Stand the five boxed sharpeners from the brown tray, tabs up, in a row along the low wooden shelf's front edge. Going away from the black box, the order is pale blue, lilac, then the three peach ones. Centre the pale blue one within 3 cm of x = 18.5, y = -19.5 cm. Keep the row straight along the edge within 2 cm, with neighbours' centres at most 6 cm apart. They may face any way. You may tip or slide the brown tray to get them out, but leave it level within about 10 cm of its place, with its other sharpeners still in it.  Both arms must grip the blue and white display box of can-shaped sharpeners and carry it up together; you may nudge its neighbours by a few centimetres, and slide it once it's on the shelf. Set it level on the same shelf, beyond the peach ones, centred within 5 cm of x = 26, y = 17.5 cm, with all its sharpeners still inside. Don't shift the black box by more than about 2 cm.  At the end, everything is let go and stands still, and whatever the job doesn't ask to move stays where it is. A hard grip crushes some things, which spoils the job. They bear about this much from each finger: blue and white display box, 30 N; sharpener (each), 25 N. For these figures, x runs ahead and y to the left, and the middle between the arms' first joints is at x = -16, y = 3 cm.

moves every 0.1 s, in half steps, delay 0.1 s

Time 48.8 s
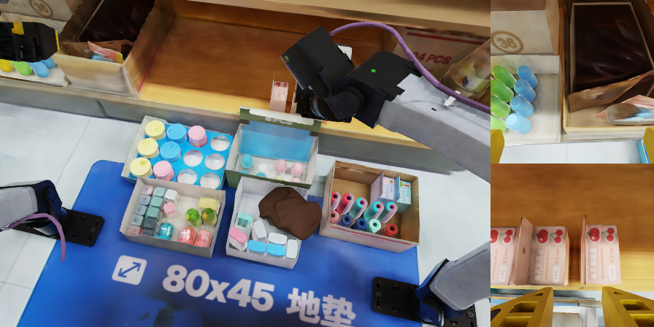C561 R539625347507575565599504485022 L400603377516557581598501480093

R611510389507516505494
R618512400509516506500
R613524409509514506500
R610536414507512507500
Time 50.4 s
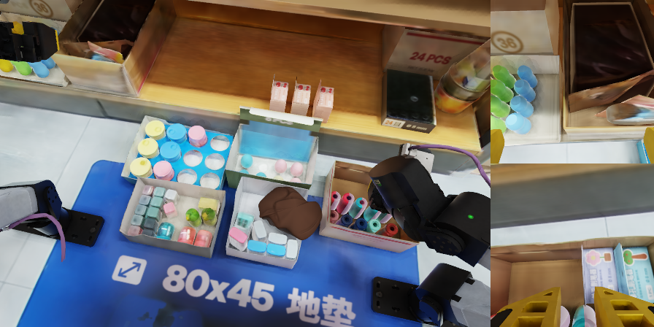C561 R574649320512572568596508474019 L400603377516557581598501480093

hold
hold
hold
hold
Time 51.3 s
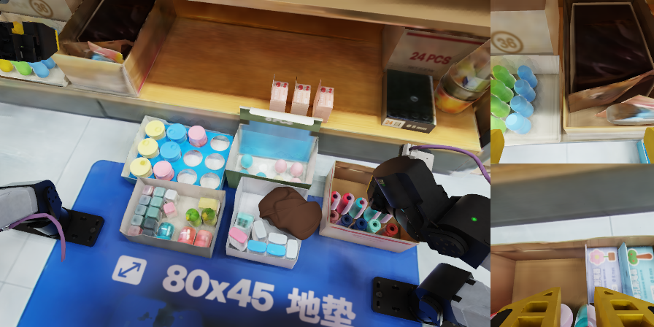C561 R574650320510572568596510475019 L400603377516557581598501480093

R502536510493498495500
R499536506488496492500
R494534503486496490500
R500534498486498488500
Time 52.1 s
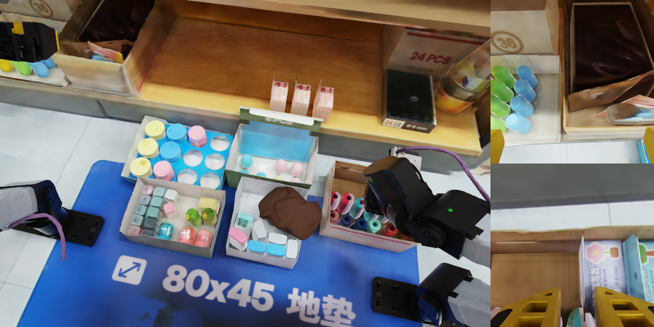C561 R575658321514577562597502476019 L400603377516557581598501480093

hold
hold
hold
R500500500500500500487
R500498500500500500487
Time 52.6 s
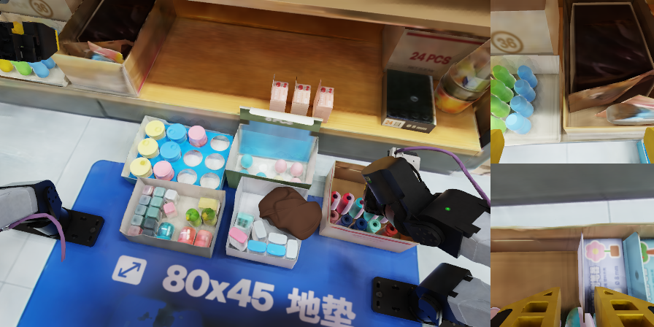C561 R575659321515578561597500476010 L400603377516557581598501480093

hold
hold
hold
hold
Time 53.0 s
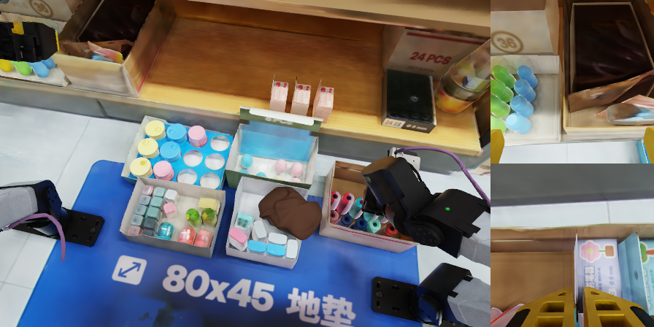C561 R575658321515578561597500476003 L400603377516557581598501480093

R498482500
R498466498
R500442498
R499424496
R500410492
R504404487
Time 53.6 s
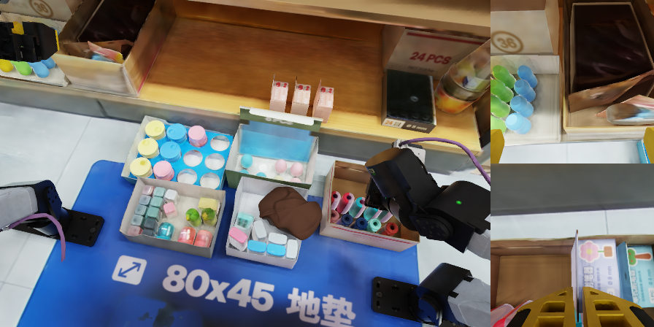C561 R574647322514577562597501476002 L400603377516557581598501480093

R505402485500496498500
R510398486498494498500
R501408494497490496500
R490418502497486496500
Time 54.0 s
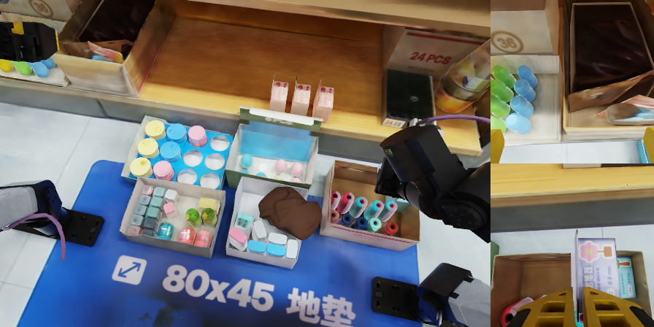C561 R573632322511576564597504478002 L400603377516557581598501480093

R457450522493488493500
R429476542491492494500
R405490557493494493500
R400490562
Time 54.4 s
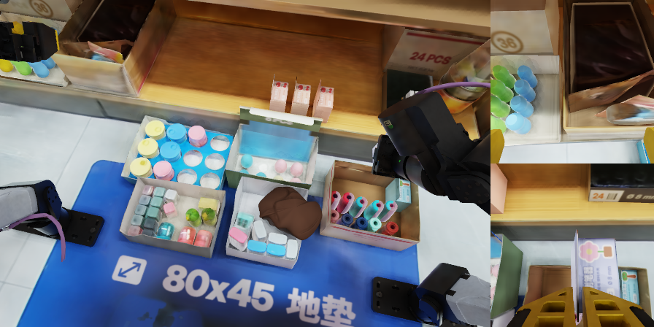C561 R561628329511580560599498485002 L400603377516557581598501480093

R415476557505504503500
R431466554511506506500
R454472539511508504500
R471480528509506502500
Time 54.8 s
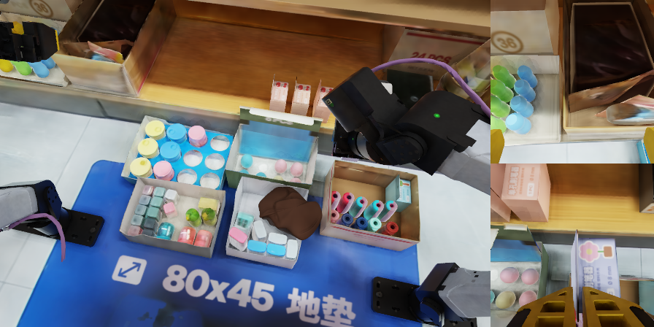C561 R550626336509580560599499485002 L400603377516557581598501480093

R485482517508506500500
R492484512508504500500
R496484509508504500500
R496486509508504500500
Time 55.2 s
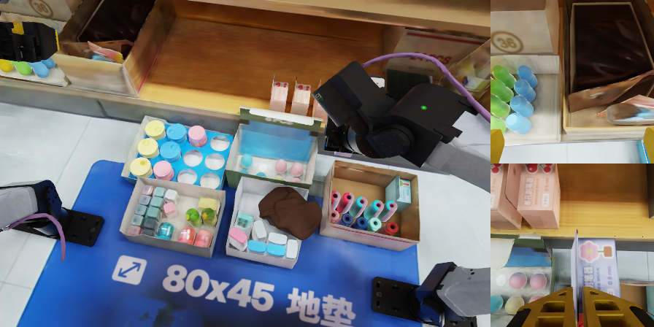C561 R549626337510579560599500484002 L400603377516557581598501480093

R496486509508504500500
R496486509508504500500
R496486509506502501500
R497490507
R499496504
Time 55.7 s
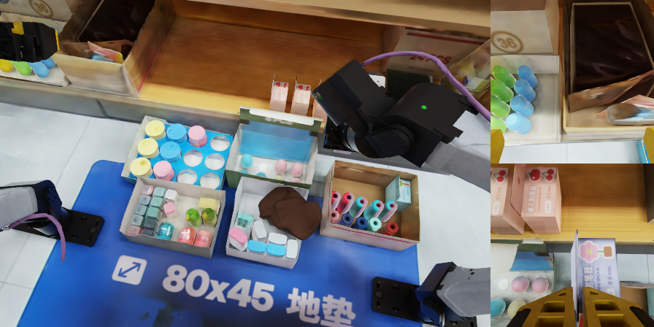C561 R549624338510578562599500483002 L400603377516557581598501480093

hold
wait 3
R504500520
R507500539
R514498573502500502500
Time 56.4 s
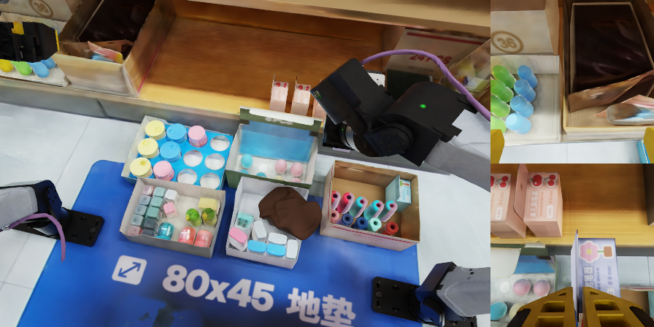C561 R549624340511577563599500483002 L400603377516557581598501480093

R520498596503498504500
R515500589501494504500
R506502572501490504500
R492510542496488503500
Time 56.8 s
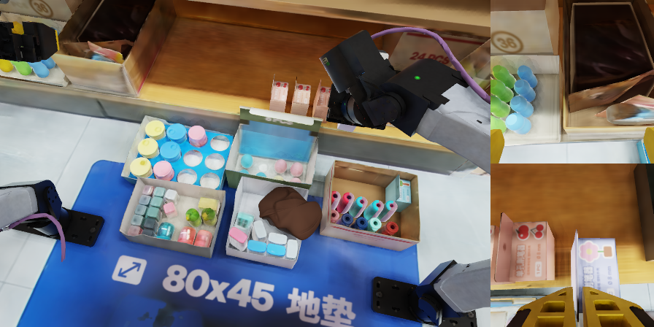C561 R553624354514576564598500479002 L400603377516557581598501480093

R488520525494490501500
R490516512494492501500
R493512507494492503500
R496504503497494505500
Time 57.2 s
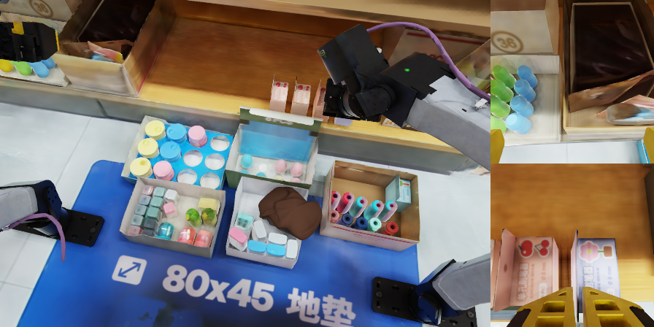C561 R552627356513577563598499481002 L400603377516557581598501480093

R496502503497494505500
R498502502497494505500
R498502502496494503500
hold
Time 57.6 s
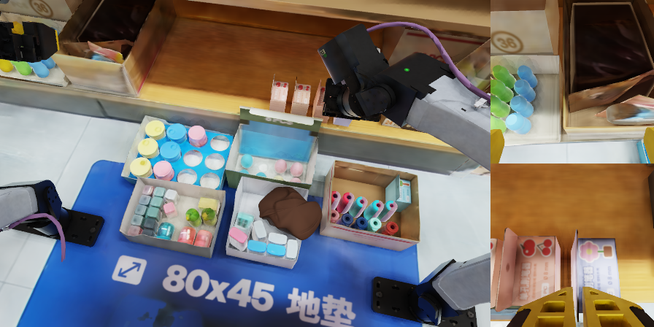C561 R552627356511577562598500482002 L400603377516557581598501480093

R500500500498498502527
R500500500500498502527
R500498500500500502515
hold
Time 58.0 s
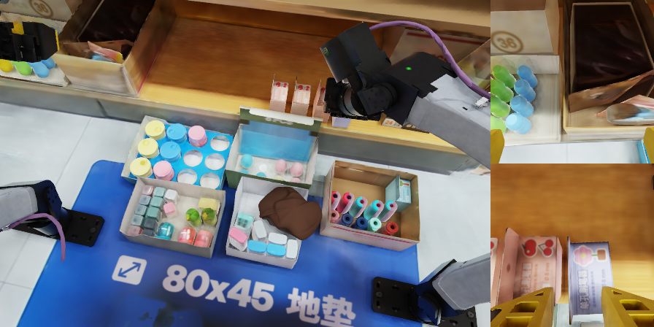C561 R551627357510578562599501484029 L400603377516557581598501480093

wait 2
R503486495502500502500
R505474493507500503500
R507466493509500504500
R508458490509500506500
R505462473509500506500
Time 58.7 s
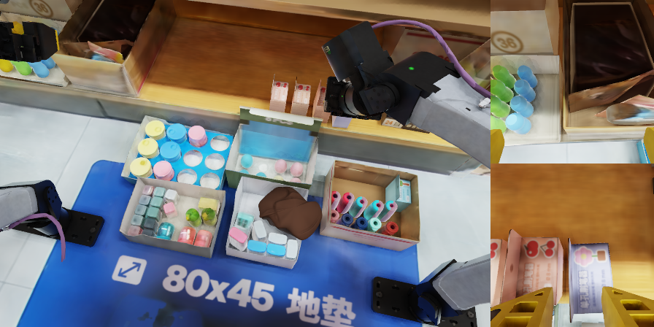C561 R552625356509577564599502484029 L400603377516557581598501480093

R500472455507500503500
R501486418502502502510
R504504383500502498510
R546530367495510487505
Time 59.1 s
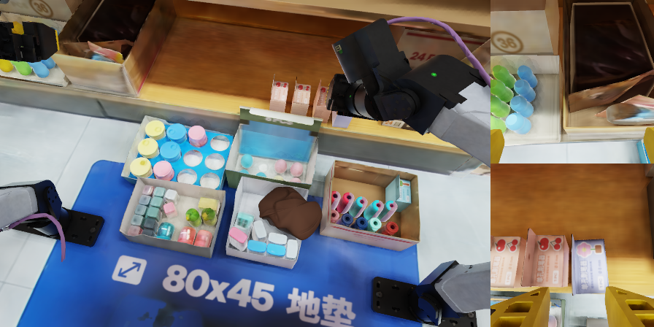C561 R550620345503574567599507487039 L400603377516557581598501480093

R587544369496520480500
R620560384499528472500
R632568392498530470500
R626586411499524474500
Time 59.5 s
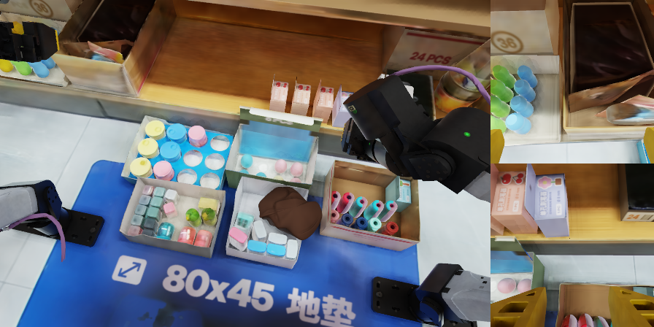C561 R564628328515574566598500479039 L400603377516557581598501480093

R616600427500518480500
R590604448501512484500
R564596472504508489500
R533570494507504493500
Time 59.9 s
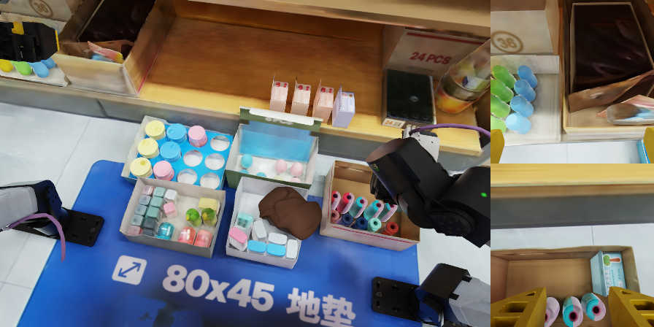C561 R576643318522575563596494474039 L400603377516557581598501480093

R519552503507502495500
R509526506507502497500
R509512504506502497500
R511508502505502495500
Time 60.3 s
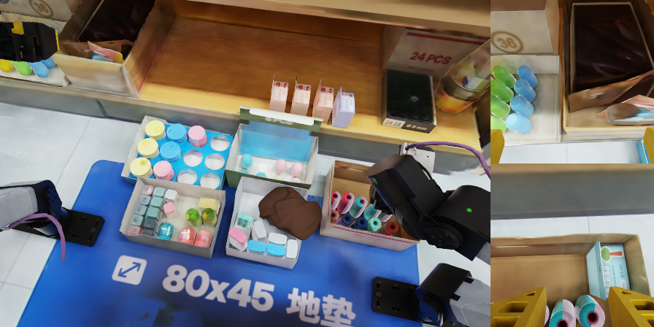C561 R577649319521573565596495474039 L400603377516557581598501480093

R514508497503502493500
R515510495500502492500
R515510493500502492500
R515508495500502492500
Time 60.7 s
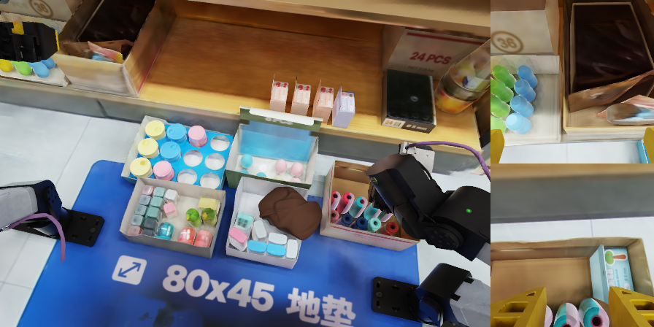C561 R578649319522573565596494474039 L400603377516557581598501480093

R511504496501502494500
R506502499
hold
hold
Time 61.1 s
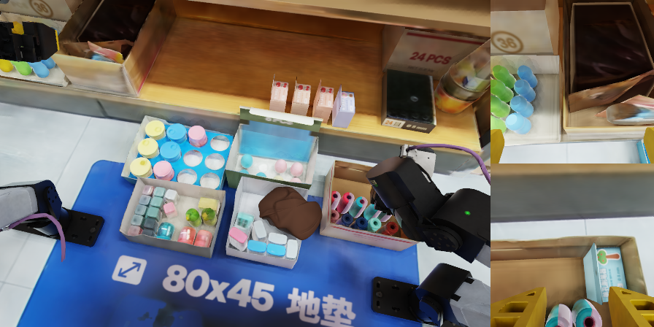C561 R579649319524572565596493473039 L400603377516557581598501480093

hold
hold
hold
R503516506496500499500
R508530513495498495500
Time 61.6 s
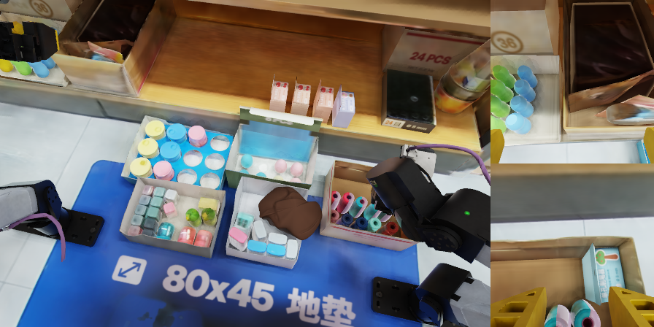C561 R579650319524572565596492473039 L400603377516557581598501480093

R508538511488498492500
R501538506486496490500
R493534503484496493500
R494534499484496493500
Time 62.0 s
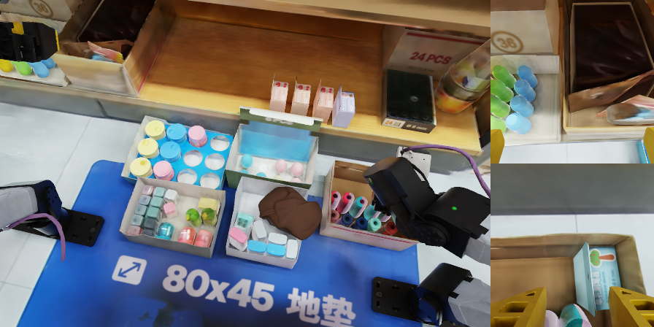C561 R581656320530574561595483473039 L400603377516557581598501480093

R494522499489498498500
R494514499492498501500
R494508499494498503500
R494506499
